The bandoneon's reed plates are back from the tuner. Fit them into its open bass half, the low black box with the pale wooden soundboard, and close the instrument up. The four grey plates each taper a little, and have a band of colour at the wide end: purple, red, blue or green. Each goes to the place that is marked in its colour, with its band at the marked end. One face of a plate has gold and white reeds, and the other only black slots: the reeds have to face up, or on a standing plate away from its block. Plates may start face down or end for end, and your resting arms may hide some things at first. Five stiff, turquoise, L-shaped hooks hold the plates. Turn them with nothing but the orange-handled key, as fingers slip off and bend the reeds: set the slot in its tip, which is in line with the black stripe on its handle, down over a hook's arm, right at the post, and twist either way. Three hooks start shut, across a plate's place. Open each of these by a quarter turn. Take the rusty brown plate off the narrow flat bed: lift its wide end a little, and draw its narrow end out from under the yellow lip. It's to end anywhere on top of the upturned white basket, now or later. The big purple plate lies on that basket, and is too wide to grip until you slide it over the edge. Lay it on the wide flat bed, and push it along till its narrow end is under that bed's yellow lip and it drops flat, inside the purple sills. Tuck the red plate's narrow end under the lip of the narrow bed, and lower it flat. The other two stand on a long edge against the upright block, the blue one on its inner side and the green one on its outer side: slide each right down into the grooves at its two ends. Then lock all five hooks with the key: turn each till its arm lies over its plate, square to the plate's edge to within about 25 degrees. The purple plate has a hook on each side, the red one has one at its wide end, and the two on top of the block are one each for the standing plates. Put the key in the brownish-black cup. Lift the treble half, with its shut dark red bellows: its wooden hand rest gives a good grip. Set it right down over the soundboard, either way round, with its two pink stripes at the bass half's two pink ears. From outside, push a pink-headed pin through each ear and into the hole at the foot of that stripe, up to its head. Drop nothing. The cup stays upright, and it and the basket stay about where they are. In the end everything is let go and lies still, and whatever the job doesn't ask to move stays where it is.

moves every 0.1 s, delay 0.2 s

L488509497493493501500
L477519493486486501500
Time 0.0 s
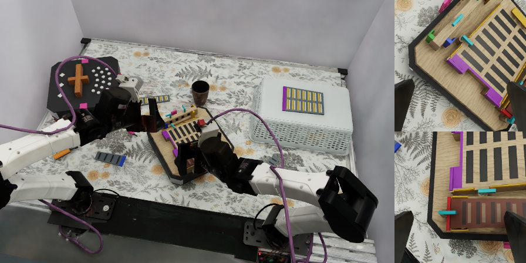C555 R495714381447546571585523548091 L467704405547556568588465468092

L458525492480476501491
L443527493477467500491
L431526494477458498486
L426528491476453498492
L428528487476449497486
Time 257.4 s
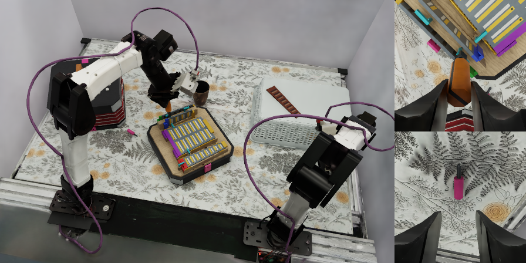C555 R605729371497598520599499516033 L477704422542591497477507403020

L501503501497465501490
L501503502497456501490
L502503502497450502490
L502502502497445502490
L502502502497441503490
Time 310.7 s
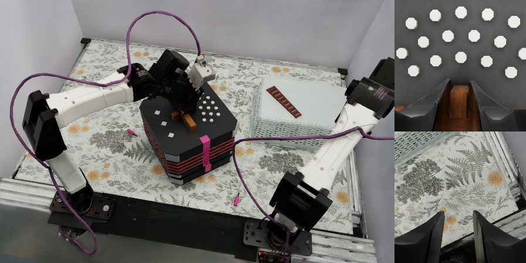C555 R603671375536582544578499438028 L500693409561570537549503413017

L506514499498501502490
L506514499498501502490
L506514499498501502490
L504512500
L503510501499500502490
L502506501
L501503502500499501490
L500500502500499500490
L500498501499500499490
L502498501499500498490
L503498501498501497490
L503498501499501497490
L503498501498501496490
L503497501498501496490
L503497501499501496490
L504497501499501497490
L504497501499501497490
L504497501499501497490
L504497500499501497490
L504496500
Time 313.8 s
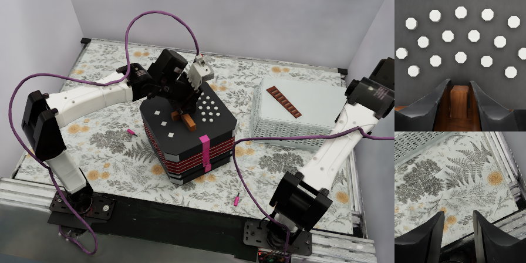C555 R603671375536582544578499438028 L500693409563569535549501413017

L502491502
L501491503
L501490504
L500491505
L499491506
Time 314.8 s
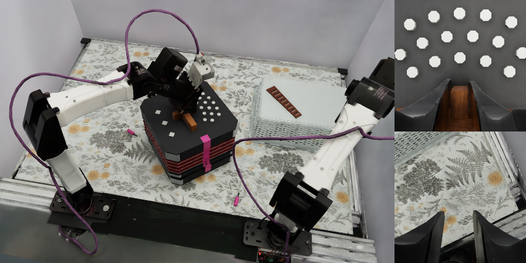C555 R603671375536582544578499438028 L501693409564569533548498412016

L498491506503499500490
L498492505503499500490
L497494505503498500490
L498496504
L497498503
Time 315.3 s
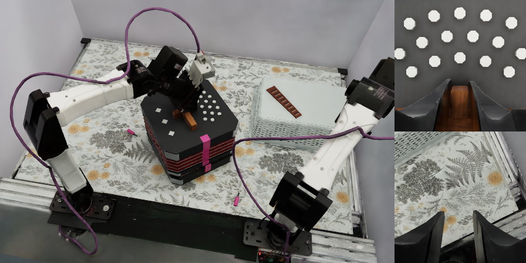C555 R603671375536582544578499438028 L501691410565569533546499411016

L497498503
L498498503
L498498503
L498498503
L498498503
L499498502
L499498502
L499498502
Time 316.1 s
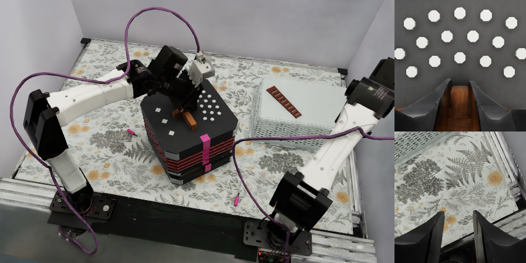C555 R603671375536582544578499438028 L501691410564569533547499412016

L499498502
L499498502
L499498502
L500498501
L501498499
L501499498
L501499498
L501500497
L501500497
L501500496
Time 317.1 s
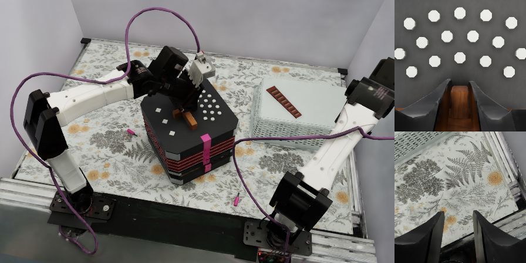C555 R603671375536582544578499438028 L501691410563569535549500413016

L501501496
L501501496
L501501496
L502502496
L502501496
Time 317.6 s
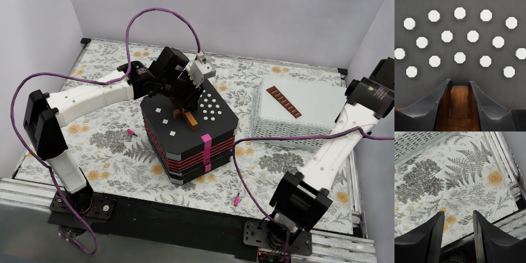C555 R603671375536582544578499438028 L501691410563569536550501413016

L502502496
L502502496
L502501496
L502502497
L502502497
L502502497
L501501497
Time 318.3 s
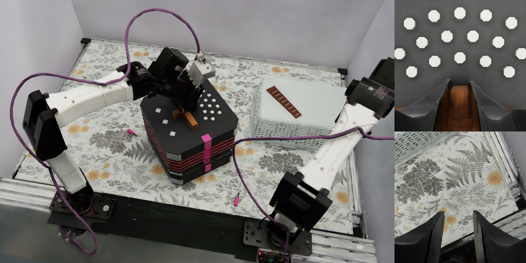C555 R603671375536582544578499438028 L501691410563568537550501413016

L501501497
L501501497
L501501497
L501501497
L501501497
L501501498
L501501498
L500501498
L500501498
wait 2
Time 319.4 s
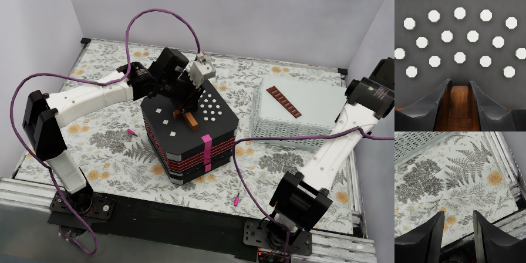C555 R603671375536582544578499438028 L502691409563568536549501413016

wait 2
L500501500
hold
L500503500
L500505500
L500506500
L501505501
L502504501
L502503501
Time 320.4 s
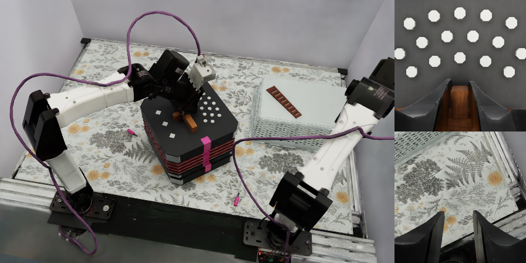C555 R603671375536582544578499438028 L501694409563570535549500413016

L502503502
L502503501
L501505501
L501505501
L500504500
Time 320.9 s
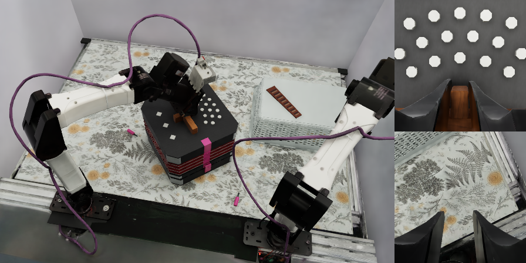C555 R603671375536582544578499438028 L502696409563569535549500413016

L500503500
L500502500
L500503500
L500503500
L500503500
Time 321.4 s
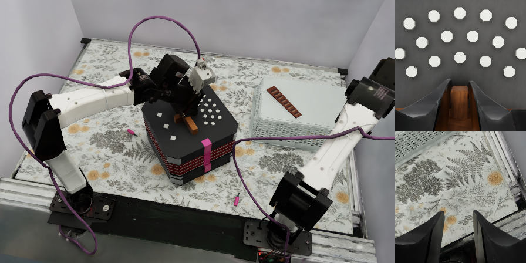C555 R603671375536582544578499438028 L502696409564568536548501413016

L500502501
L500502501
L500502501
L500502501
L500502500
L500502501
L500502500
L500502501
L500502501
L500502501
hold
L500502500500500500520
L500502501500500500520
L500502501500500500519
L497503499
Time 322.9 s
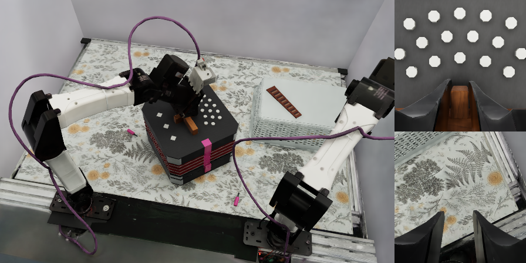C555 R603671375536582544578499438028 L503696410565567536548501413034

L496505498
L496506498
L496505498
L496497498
L496488498
L485478493495497503500
L476465490493494504500
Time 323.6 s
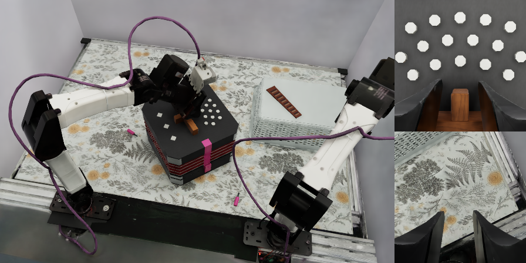C555 R603671375536582544578499438028 L501696409563569535548500413035

L453464479488488505500
L432467468484483507500
L415472464480474506500
L410474466479468505500
L414485473477461504500
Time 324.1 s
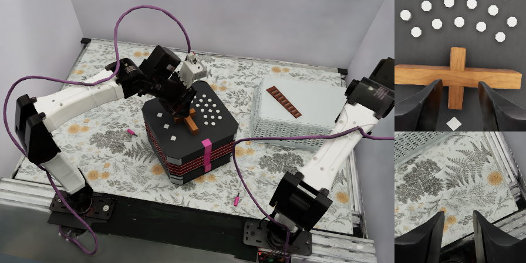C555 R603671375536582544578499438028 L487686401556576533558492419035

L418496478475455505500
L427509485474450505500
L435518488473447505500
L443530494474445505500
L449536499474443506500
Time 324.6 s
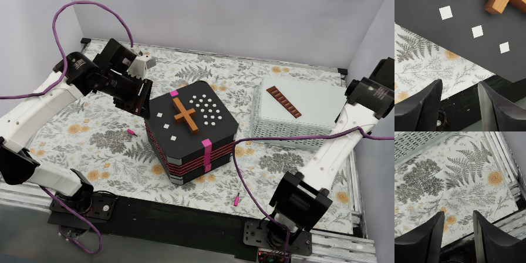C555 R603671375536582544578499438028 L461682394540585535589474462035

L457542509476443505500
L464543517479444504500
L470551526481447505500
L475557534481449506500
L480559541483457507500
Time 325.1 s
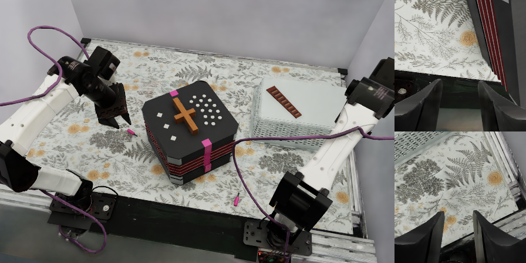C555 R603671375536582544578499438028 L445697397516596525592476533035

L483557544486463508500
L488549543490472508500
L491543540492479507500
L493538537493484507500
L493535538494486506500
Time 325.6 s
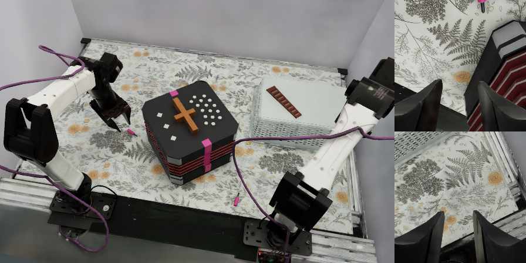C555 R603671375536582544578499438028 L441718411502600506570494571035

L495525535497488506500
L495517532499490505500
L494507521501493505500
L493501513501495504500
L492499507500497505500
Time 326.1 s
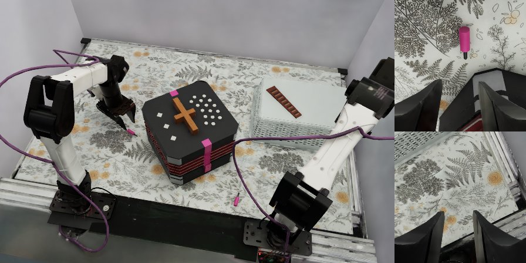C555 R603671375536582544578499438028 L442730422500600500561500579035

L492498505500498505500
L492498504500498505500
L492499503499498505500
L492500502499498504500
L494501500498499503500
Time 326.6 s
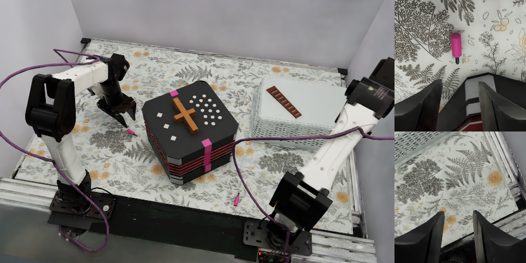C555 R603671375536582544578499438028 L441729424499600502559499580035

L495501497498499502500
L498500497
L500499498
L500499499
hold
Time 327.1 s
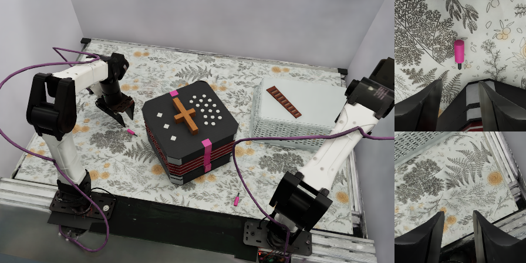C555 R603671375536582544578499438028 L439730424496600500558502581035

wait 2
L501508500
L500517500
L500524500
L499529498
L499528498
L500525499
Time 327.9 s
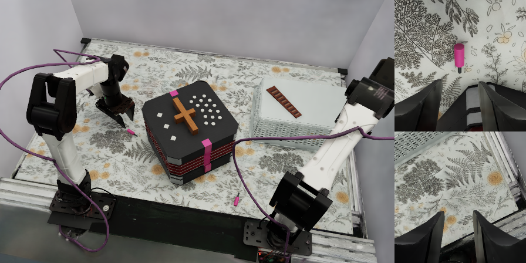C555 R603671375536582544578499438028 L439733424496600501558502582035

L500521500
L500516499
L500515498
L500515497
L499517496
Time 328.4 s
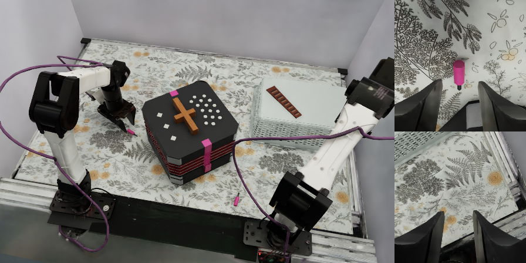C555 R603671375536582544578499438028 L439739424496600501558501582035

L499516495
L499514495
L499512496
L499511496
L499510495
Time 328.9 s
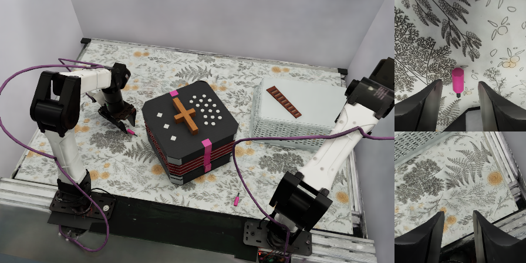C555 R603671375536582544578499438028 L439741424496600501558501582035

L499509494
L498509494
L498509494
L499507495
L500504497
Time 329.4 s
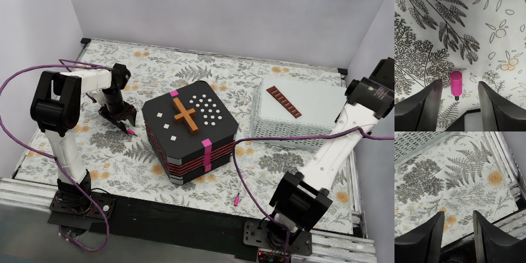C555 R603671375536582544578499438028 L439742424496600501558501582035

hold
hold
hold
hold
L500500499500501500464
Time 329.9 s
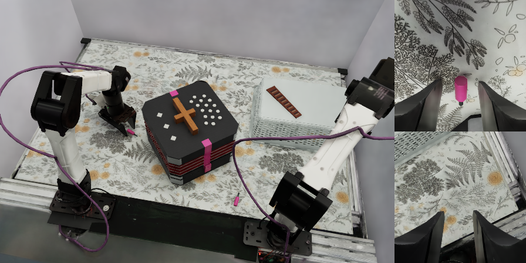C555 R603671375536582544578499438028 L439743423496600501558502582035

L500500499500500500464
L500500499500500500476
L500499500500500500489
L500499500500500500489
L501499500500500500489
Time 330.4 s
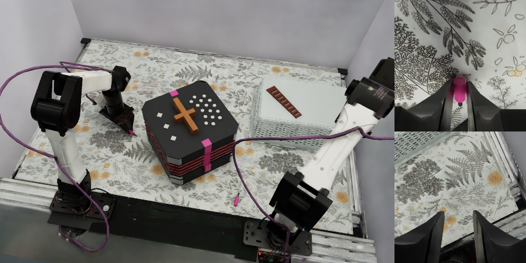C555 R603671375536582544578499438028 L439743423496600500558502582011

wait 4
L500496500
L500492500
L501481503500500499490
L503471506499501499490
L512466519501504497490
L521466530502508494490
L519477523501507495490
L522487521499509495490
L526491518498510496490
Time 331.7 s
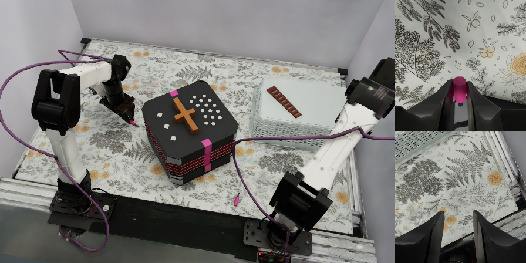C555 R603671375536582544578499438028 L442734432498600504561498579011

L533488526500512495490
L540486530503513494490
L542486526503514495490
L538488520503513496490
L540489517503514496490
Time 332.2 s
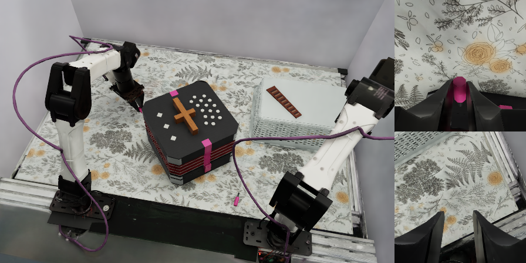C555 R603671375536582544578499438028 L453730443503600507570493571011

L540490514503515497490
L531491509502512498490
L531492505502512498490
L529493501501511498490
L524494502501509498490
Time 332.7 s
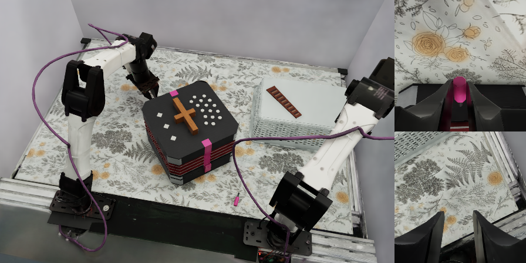C555 R603671375536582544578499438028 L463728448505599510579490561011

L524498501501508498490
L521501498501507498490
L517501499501506498490
L515503499501505498490
L513505500501503498490
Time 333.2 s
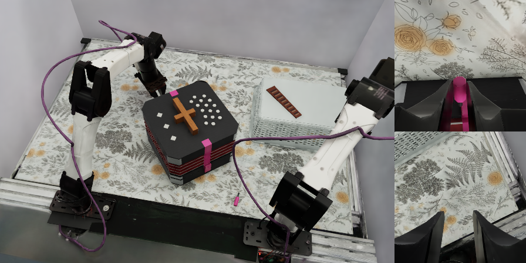C555 R603671375536582544578499438028 L469729447505599509584491554011

L512506501501503498490
L513507500501503498490
L514508498500503498490
L514507496500503498490
L513506494499503498490
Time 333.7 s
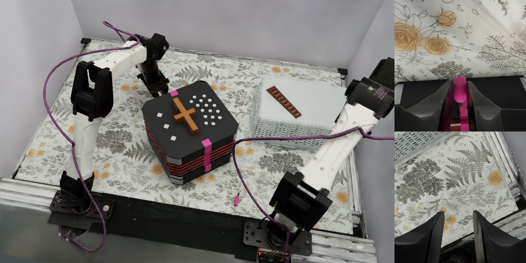C555 R603671375536582544578499438028 L471729447506599510585490553011

L512505495499503498490
L512504496499503498490
L510504497499502498490
L510503497500502498490
L509503498
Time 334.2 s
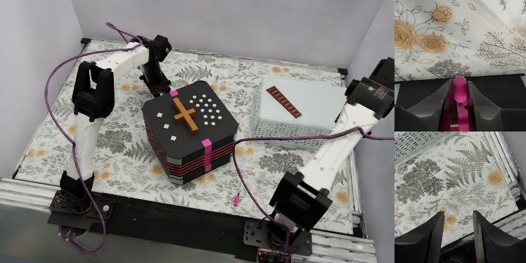C555 R603671375536582544578499438028 L472730446506599509585491551011

L509502498
L509502498
L509501499
L508501499
L505500499
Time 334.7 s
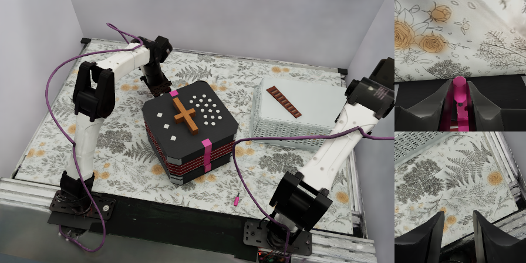C555 R603671375536582544578499438028 L473731446506599509586490550011

L502501500
hold
hold
hold
hold
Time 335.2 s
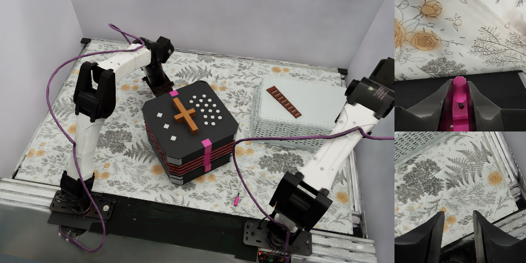C555 R603671375536582544578499438028 L475731445508599509586489550011

L499500500
L500500499
L501500498499500500490
L502500497498501500490
L503500496
L504500495498501499490
L504498495
L504498495498502499490
L503498495
L503498496
L502498497
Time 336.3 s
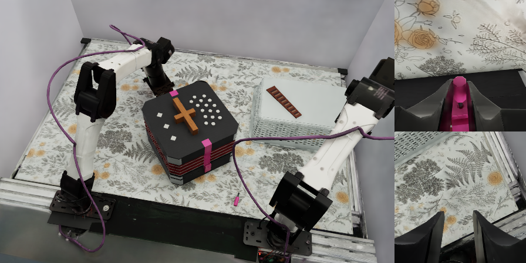C555 R603671375536582544578499438028 L476732445509599507586488549011

L501498497
L501498497
L501497498
L502497500
L502497501
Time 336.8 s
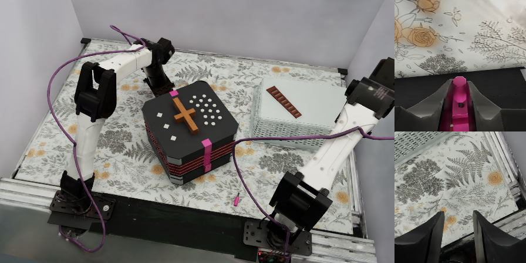C555 R603671375536582544578499438028 L476732444509599506587489549011

L501498501
L501498501
L501498501
L501498501
L501498501
L501498501
L501498501
L501498501
L500498501
L500498501
L501498500
L502498499
L503499497
L504499495
L505499493
L505499490
L505499489
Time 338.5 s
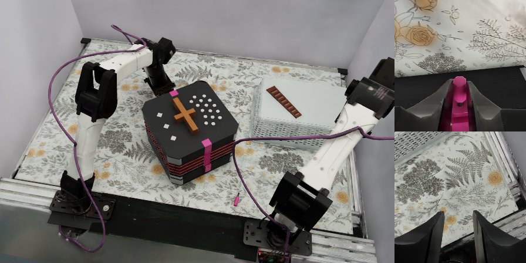C555 R603671375536582544578499438028 L476732444509599506587489548011

L505499488
L504499490
L503499490
L502498493
L501498495
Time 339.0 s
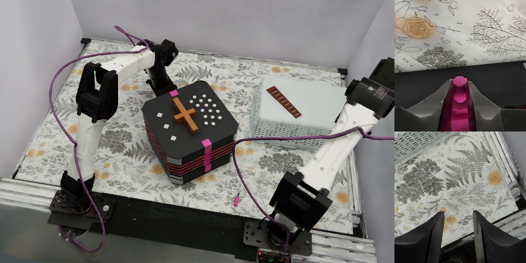C555 R603671375536582544578499438028 L478732441508600505588490547011

L500499496
L500499496
L500498496
L500499496
L501499497
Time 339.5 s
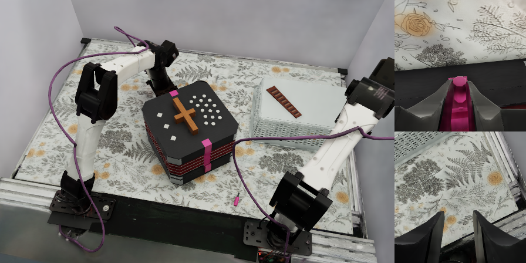C555 R603671375536582544578499438028 L478732441509599506587489547011

L501499497
L501499497
L501499497
L501499497
L501499497
L501499497
L501499498
L501499498
L502499499
L502499499
L501499499
L501499499
L501499499
L501499499
L501499499
L501499499500500500509
L501499499
L500499500500500500521
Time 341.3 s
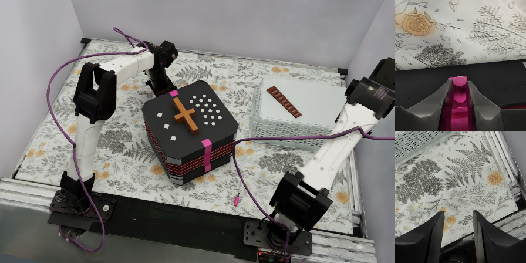C555 R603671375536582544578499438028 L478732441509599507587489548012

L499499501500500500520
L497500503500499500526
L490500510502498502511
L487498513502497502508
L485496516503497503500
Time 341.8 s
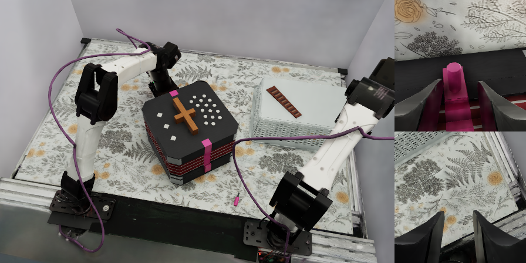C555 R603671375536582544578499438028 L481731437512599504588488547041

L482489521504497503500
L480483526504497502500
L480482528505497502500
L479487526504498503500
L477498522503498504500
